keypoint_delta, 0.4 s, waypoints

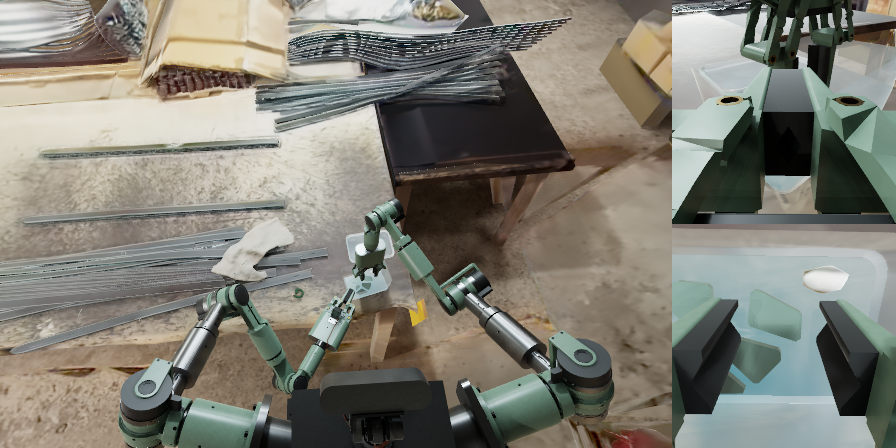R 84 1288 626, 1 100 -1, 95 0 30, 37. L 17 1241 534, 46 12 88, 89 -1 -46, 0. Camera 1321, -2 84 55, 100 2 0

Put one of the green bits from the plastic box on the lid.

R500504500495499498504499501
